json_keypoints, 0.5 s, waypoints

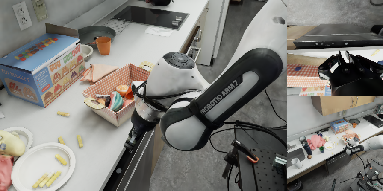R 580 20 242, 36 -1 -93, 16 98 6, 25. Camera 446 450 819, 16 -75 -65, -98 -21 0
{"arm": {"points": [536.7, 20.8, 354.0, 576.5, -2.0, 240.8, 583.8, 41.9, 243.4]}}

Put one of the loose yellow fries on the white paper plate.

{"arm": {"points": [574.3, 96.0, 369.4, 603.1, 70.4, 253.5, 612.4, 114.8, 254.9]}}
